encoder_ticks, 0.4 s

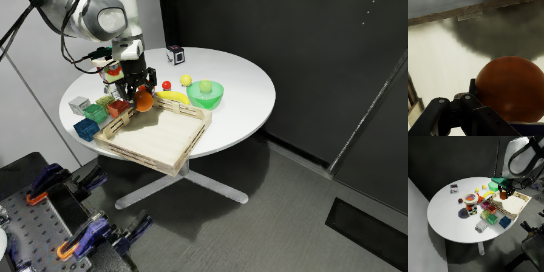R joints 18 21 -4 -129 3 148 100, 519 129 105, -3 -3 -100, 100 5 -3, 68. Camera 205 -412 490, 56 48 -68, 64 -77 -1
2258,2292,2008,586,2080,3732,3189,68

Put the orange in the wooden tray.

2235,2381,2022,635,2105,3793,3149,28
